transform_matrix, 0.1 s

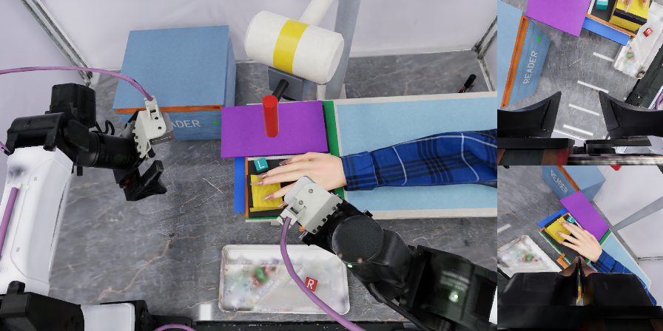R 208 -45 257, 75 51 -42, 66 -63 41, 0. L 288 263 207, 27 -57 -77, -90 -43 0, 79. Camera -4 4 835, 43 11 -89, 6 -99 -10
right matrix: 0.054 0.661 0.748 0.208 0.583 -0.629 0.514 -0.045 0.810 0.409 -0.420 0.257; gripper: 0.000
left matrix: 0.328 -0.904 0.274 0.288 -0.701 -0.427 -0.571 0.263 0.633 -0.004 -0.774 0.207; gripper: 0.079

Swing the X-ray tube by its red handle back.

right matrix: 0.067 0.461 0.885 0.231 0.365 -0.837 0.408 -0.023 0.929 0.295 -0.224 0.317
left matrix: 0.328 -0.904 0.274 0.288 -0.701 -0.427 -0.572 0.263 0.634 -0.005 -0.773 0.207; gripper: 0.080
